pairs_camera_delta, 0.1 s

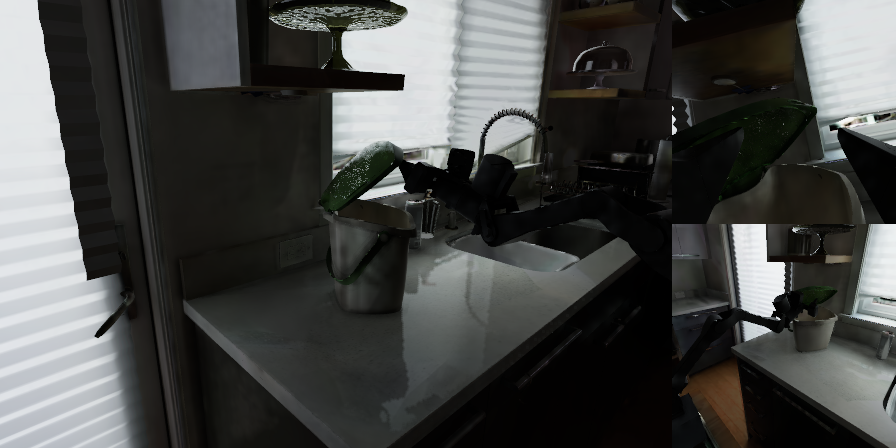R 167 -127 895, -61 -56 56, 68 -1 73, 85. Camera 461, 0 -96 -28

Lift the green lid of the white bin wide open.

position x=-6 y=-5 z=-3 rotation rx=+0.3 ry=+0.2 rz=-0.4
